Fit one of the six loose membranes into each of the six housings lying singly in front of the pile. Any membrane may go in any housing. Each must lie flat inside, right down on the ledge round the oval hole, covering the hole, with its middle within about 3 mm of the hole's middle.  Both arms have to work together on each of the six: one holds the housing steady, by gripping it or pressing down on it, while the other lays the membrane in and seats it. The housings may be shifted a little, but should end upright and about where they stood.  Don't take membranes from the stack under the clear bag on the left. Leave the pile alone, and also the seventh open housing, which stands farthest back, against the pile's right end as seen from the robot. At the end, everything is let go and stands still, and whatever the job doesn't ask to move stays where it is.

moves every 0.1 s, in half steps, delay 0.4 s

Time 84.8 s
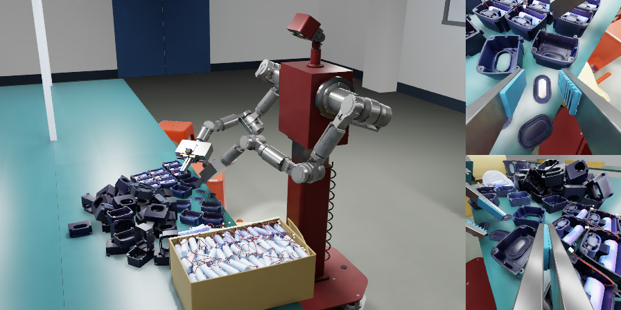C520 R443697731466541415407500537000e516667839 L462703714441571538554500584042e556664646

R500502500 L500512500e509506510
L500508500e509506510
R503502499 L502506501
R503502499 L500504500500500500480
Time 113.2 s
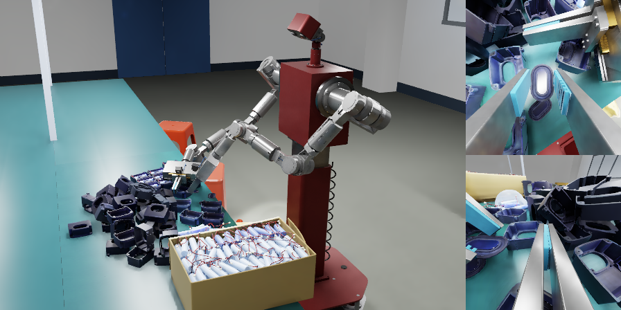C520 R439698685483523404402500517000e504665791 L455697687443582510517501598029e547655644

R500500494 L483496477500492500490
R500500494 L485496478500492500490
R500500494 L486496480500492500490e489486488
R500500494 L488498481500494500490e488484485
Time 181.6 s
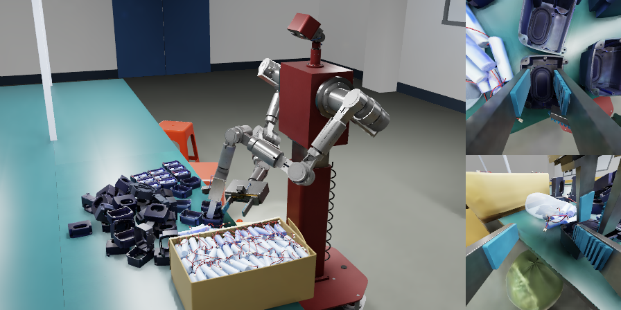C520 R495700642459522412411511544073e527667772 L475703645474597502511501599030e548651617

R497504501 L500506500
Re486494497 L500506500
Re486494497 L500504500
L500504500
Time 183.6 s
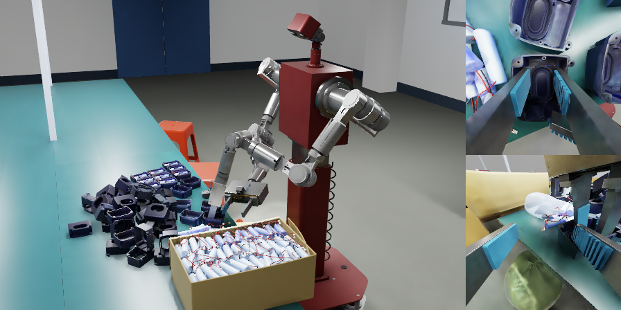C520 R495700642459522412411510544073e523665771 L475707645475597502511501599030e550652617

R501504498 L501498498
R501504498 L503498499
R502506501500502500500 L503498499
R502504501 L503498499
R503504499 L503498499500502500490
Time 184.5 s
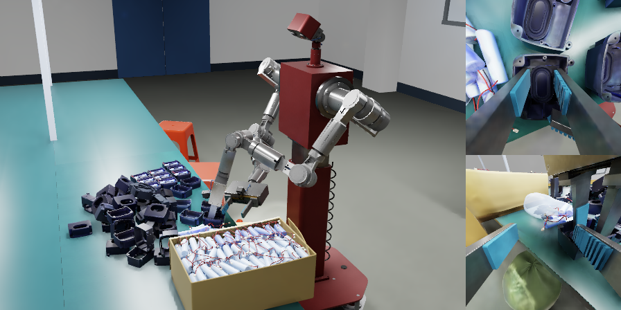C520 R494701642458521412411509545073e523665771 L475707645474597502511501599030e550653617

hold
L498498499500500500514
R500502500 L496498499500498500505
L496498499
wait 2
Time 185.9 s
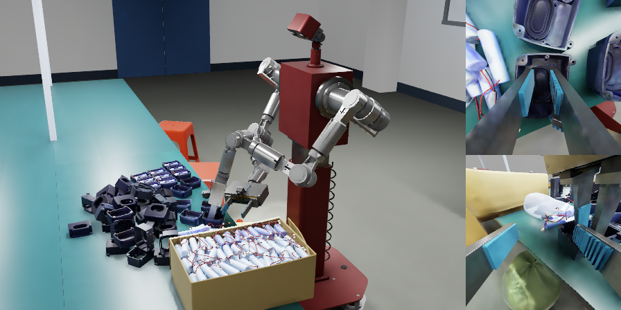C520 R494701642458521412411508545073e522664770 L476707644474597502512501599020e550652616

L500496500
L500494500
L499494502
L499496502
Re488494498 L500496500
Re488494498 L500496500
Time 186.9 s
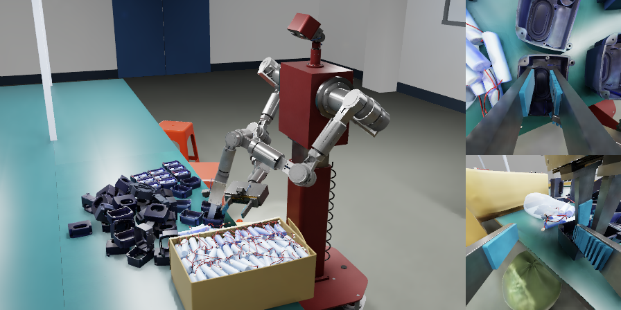C520 R494701642458521412411508545073e521663770 L475706644474597502511501599019e549652616

R499504502 L501500503500500500481
R499504502 L502502505500500500481
R500504500 L502502507
R499506502 L501502504
R499506502 L501500504
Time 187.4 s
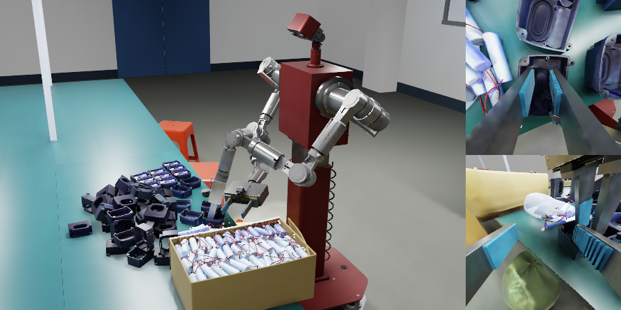C520 R494701642458521412411509545073e520663770 L475705644474597502511501599011e549652617

R499504502 L502500505
L502502505
L501500504
L501500504
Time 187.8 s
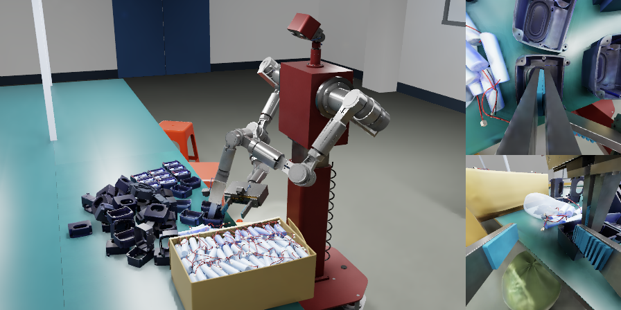C520 R494701642458520412411508545073e520663770 L475705645474597502511501599000e549652617

L501500504
L501500504
Re491492495 L501500504
Re491492495 L501500504
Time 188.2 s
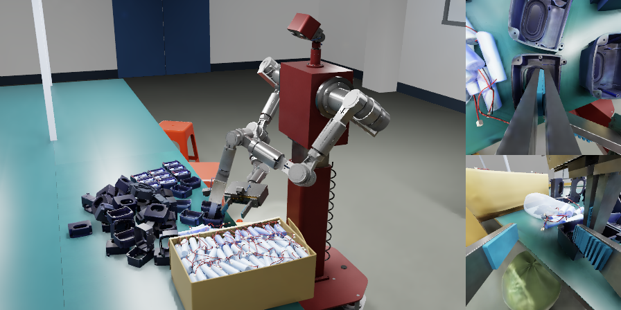C520 R494701642458520412411508544073e520663770 L476705646474597502511501599000e549652618

L501500504e503508510
Le503508510
hold
hold
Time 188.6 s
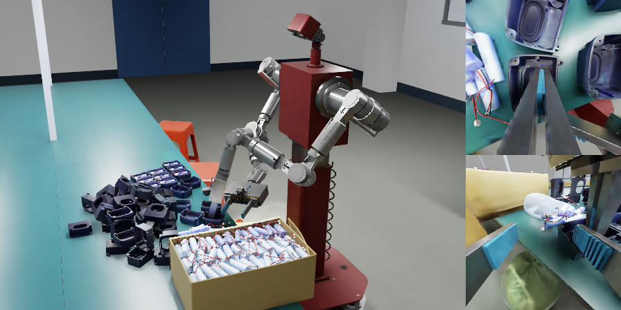C520 R494701642458520412411508544073e519662769 L476705647474597502511501599000e549652618

R500504500
hold
hold
R502504501
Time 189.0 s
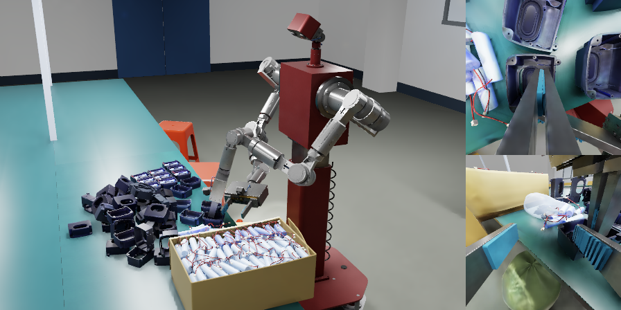C520 R494701642458520412411508544073e519662769 L476705648474597502511501599000e549653619

R502504501
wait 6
R502504501 L501504504500502500500
R503504499499504496500 L501510509
R503504499 L501514503
R504504499 L501512496
R502504501 L501510496
L501508498
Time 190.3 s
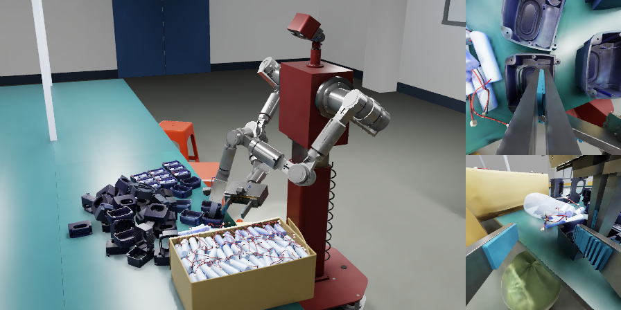C520 R494701642457520412411508545073e519662769 L476706648474597502512501599000e549653620

R502504501 L499504497
R502504501 L498500495
R503504499 L498500493
R503504499 L498500493
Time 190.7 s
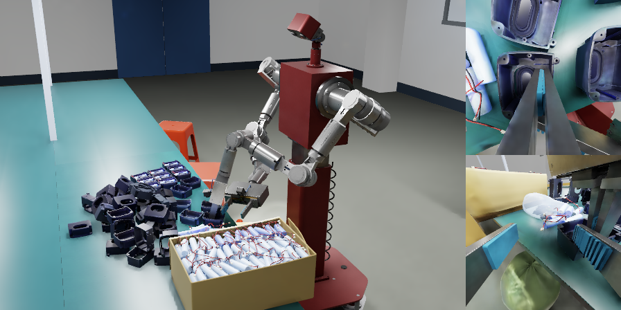C520 R494701642456520412412508546073e520662768 L476708649474597503512501599000e550654620

R502502501 L500490500
R502504501e490494499 L502482507
R502504501e491494497 L500486506
L501494504
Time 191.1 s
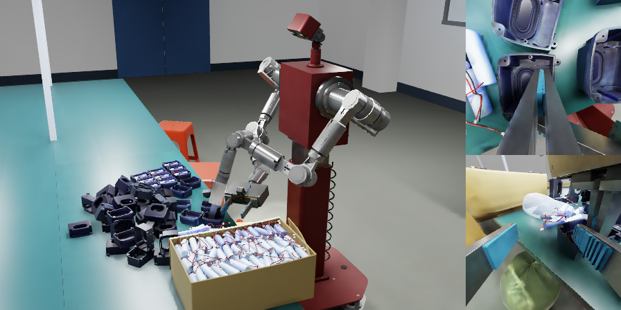C520 R494701641456520412412507546073e520662768 L476708649474596503512500599000e550654620

R502504501 L500504500
R502504501 L501508496
R502504501 L501510496
R502504501 L500510500
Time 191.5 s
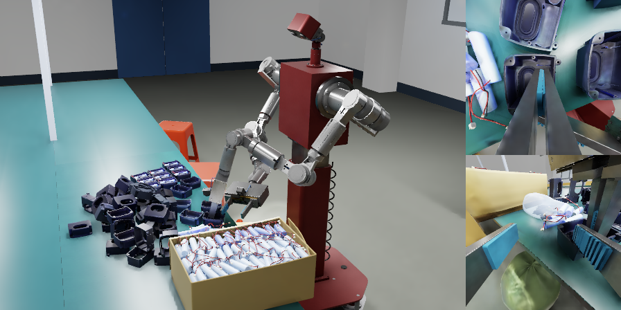C520 R494701641456520412412508546073e519661768 L476706648474597502512501599000e549653620

R502504501 L500508500
R502504501 L502508501
R502504501 L503508499
R502504501 L501508496
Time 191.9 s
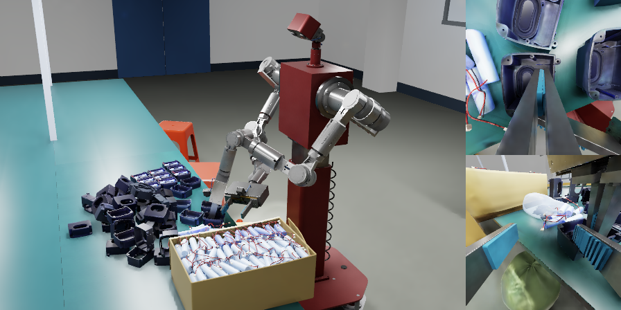C520 R494701642456521412412508546073e519661768 L476707648474597502512501599000e550654620

L500502494
R502504501 L499498491
R502504501 L500498489
L500500489
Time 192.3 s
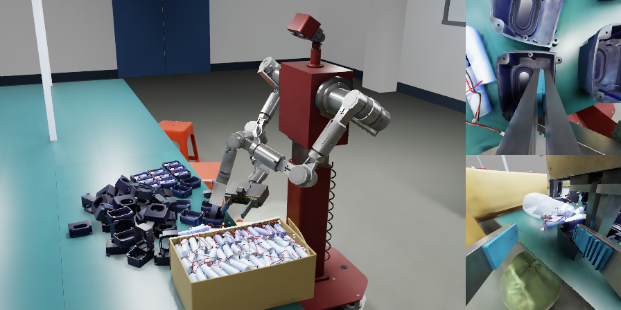C520 R494701642456520412412508546073e519661768 L476708648474597503512501599000e550654619

R502504501 L500500487
R503504499 L500498487
R502504501 L497494490
L495490496
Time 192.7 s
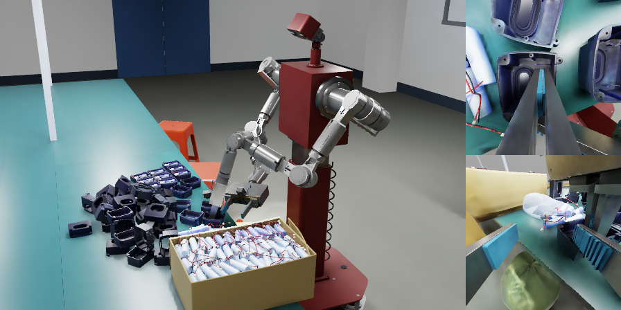C520 R494701642456520412412508546073e519661768 L476708648474596504513500599000e550654619

R500494500e485494501 L494482498
R496484501e480492503 L496476499
R496484501 L498476499500500500524
R498488499 L500476500500502500524
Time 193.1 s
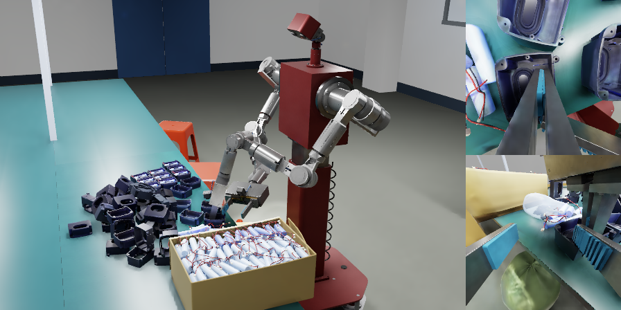C520 R494701641456520412411508546073e519661768 L476708646474597503512500599000e550654618

R500492500 L500484500500500500510
R500496500 L500492500
L500494500
R500498500 L500494500
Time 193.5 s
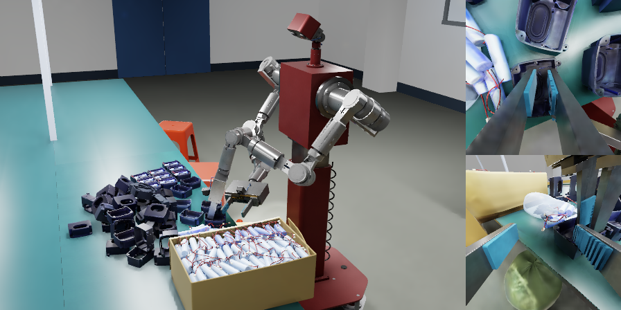C520 R495700642457522412412510546073e517660769 L476704645475597502512501599019e549652618

L500494500
R500496500 L500496500
L500496500
hold
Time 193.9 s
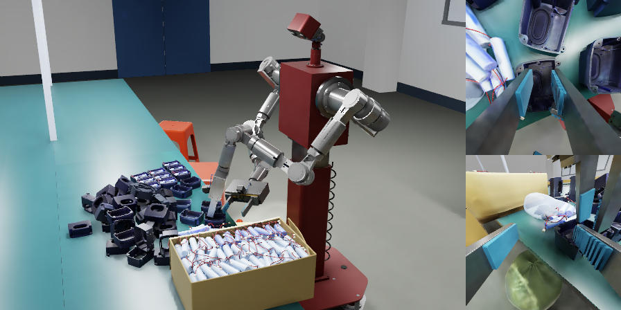C520 R495700642457523412412511546073e516660769 L476702645475597502512501599024e548651618

L500496500502500501518
R500498500 L500496500502500501518
L500496500500500500506
hold
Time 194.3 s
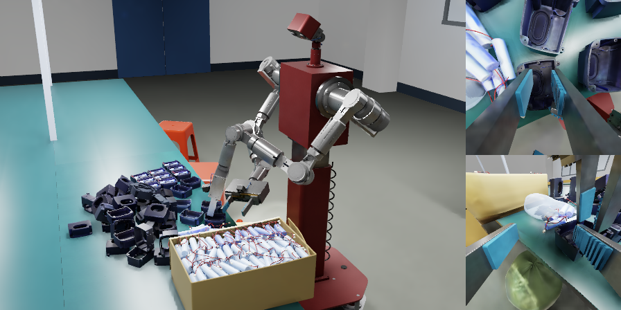C520 R495699642457523412412510546073e516660769 L476701645475597502512501599024e548651617

hold
hold
hold
L503494499500492500500
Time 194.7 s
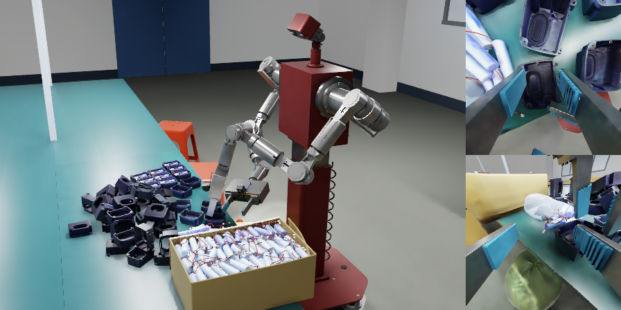C520 R495699642457523412412510546073e516660769 L476700645474597503513501599042e548651617

L505490493500484500500
L505490493500484500500
L504492495500488500500
L503500497500490500500
L503508499500490500500
L503506499500494500500
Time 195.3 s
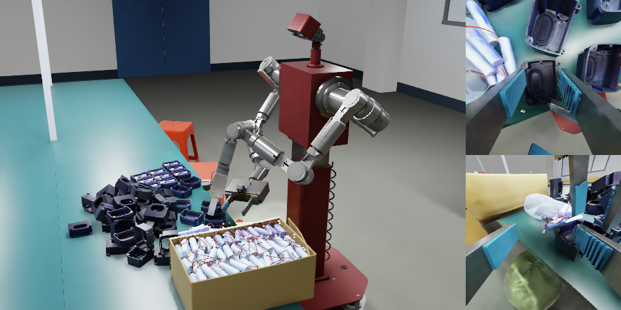C520 R495699642457523412412510546073e516660769 L476698644474597501505501600042e548651618

L501506498
L499508497
L500508500
L500506500
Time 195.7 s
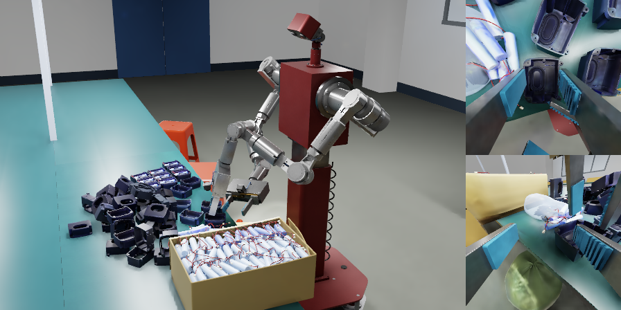C520 R495699642457523412412510546073e516660769 L477698643474597499498501600042e548651619

L500506500
L501506498
R502500501
R504500499
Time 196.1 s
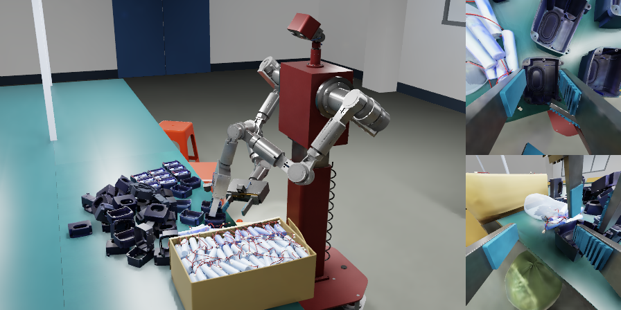C520 R495699642457523412412510546073e516660769 L477700644474597499497500600042e549652619

R504500499
R504500499
R504502499
R505500498
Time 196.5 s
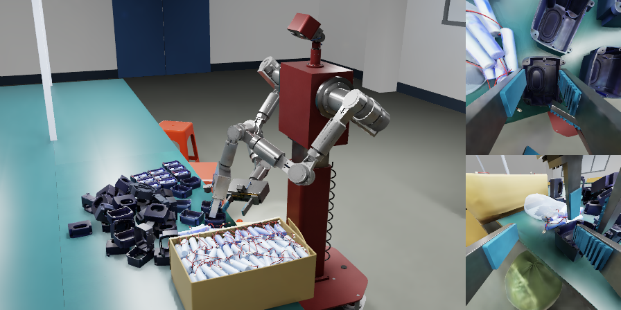C520 R495699642457522412412510546073e516660769 L477700643474597499497500600042e549652619

R507500498500502500500
R506500500
R506500500 L500502500
R505500498
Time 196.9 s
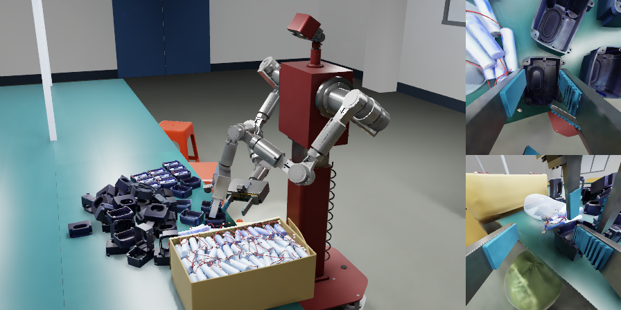C520 R495699642457522413412510546073e516660769 L477700643474597499497500600042e549652619

hold
hold
hold
hold
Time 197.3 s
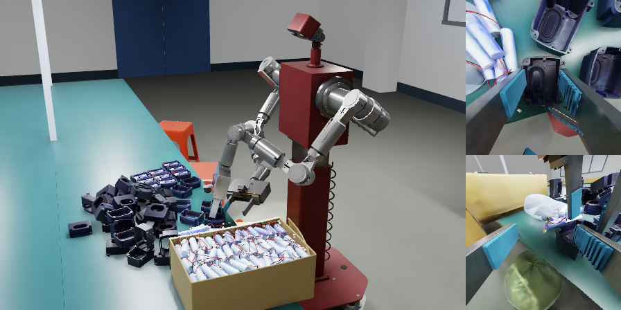C520 R496699642456522413412510547073e517661769 L477701643474597499497500600042e549652619

R499490504 L503488497
R495480507 L506478494
R496482505 L504482495
R497490514 L509486493500500500532
R503490520 L515484488500500500532
R502490520 L515486486500500500511
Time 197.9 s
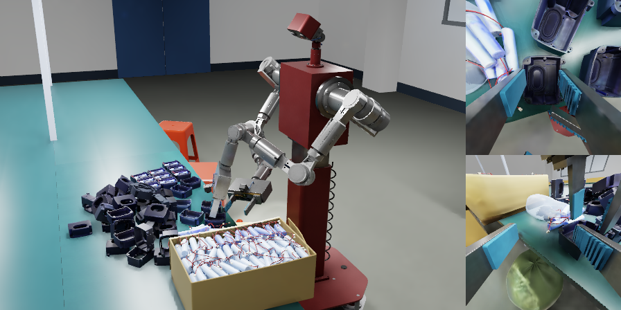C520 R497697642457522413412510546073e517661769 L477699643474597499497500600042e549652618

R501490522 L515488486
R500488523 L516486484
R500490523 L514484484
R499496515 L507490492
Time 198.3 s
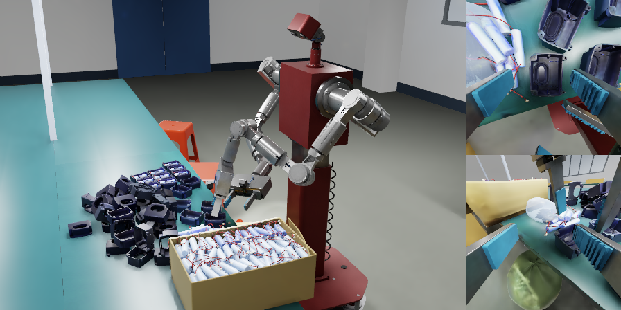C520 R497694645456522413412510546073e514661772 L479696641474596499498501600073e549652617

R500496513 L506490496
R502490518 L507486492
R502492520 L506484489
R500494517 L505484491
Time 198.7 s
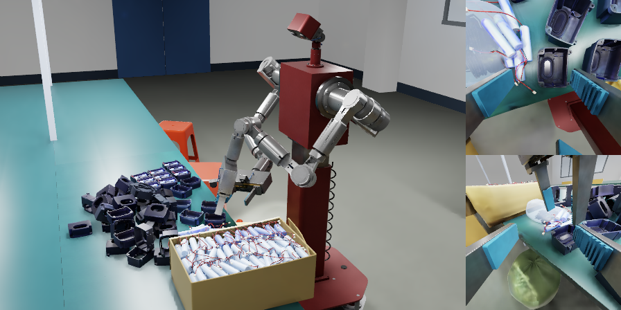C520 R498692649456522413412510546073e512663777 L482693638474597499497501600073e551652614

R500496511 L503490497
R500490513 L503490499
R502484518 L503486497
R500484517 L503484497
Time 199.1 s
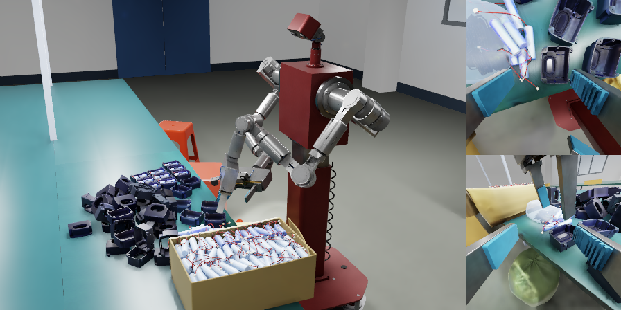C520 R498690652456522413412510546073e511663780 L484690636474597499497501600073e551651613

R500490511 L503492499
R498494506
R499494502 L499498502
R499496502
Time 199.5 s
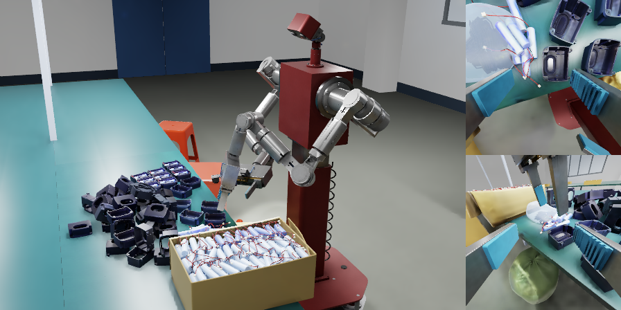C520 R498688656456522413412510546073e509664782 L484688636474597499498501600073e550650613

R499496502
R499496502
R499496502
R499496502
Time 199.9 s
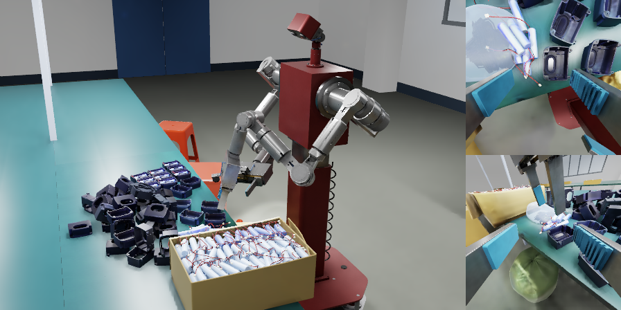C520 R499687657456523413412510547073e509664783 L485687636474597499497501600073e550650612

R499496502 L499500502
R499496502
R499496502 L500498500
R499496502 L500498500
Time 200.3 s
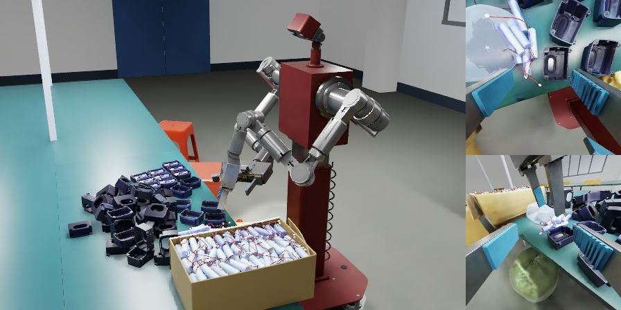C520 R499686657456523413412510547073e508664784 L485687636474597499497501600073e550650612

R499496502
R499496502
hold
hold
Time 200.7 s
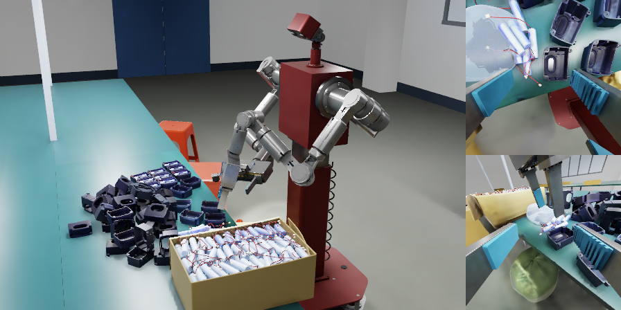C520 R499685657456523413412510547073e508664784 L485687636474597499497501600073e550650612

hold
hold
hold
hold
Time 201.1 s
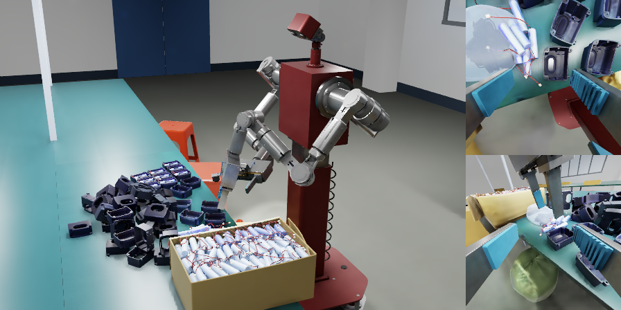C520 R499684658456523413412510547073e508664784 L485687636474597499497501600073e550650612

hold
hold
hold
hold
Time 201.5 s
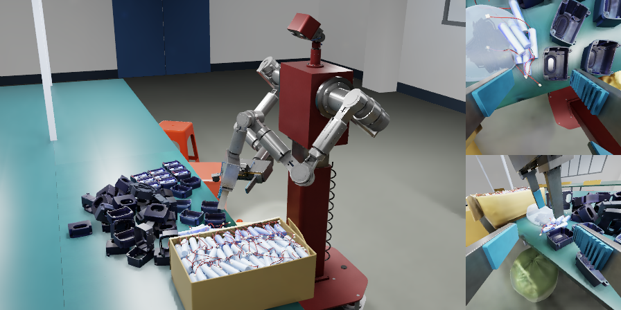C520 R499684658456523413412510547073e508664784 L485687636474597499497501600073e550650612

hold
hold
hold
hold
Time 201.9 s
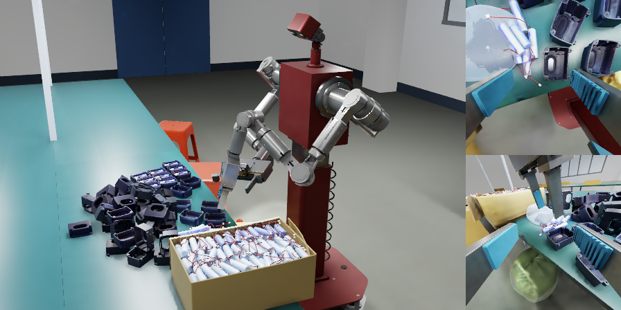C520 R499684658456523413412510547073e508664784 L485687636474597499497501600073e550650612

done
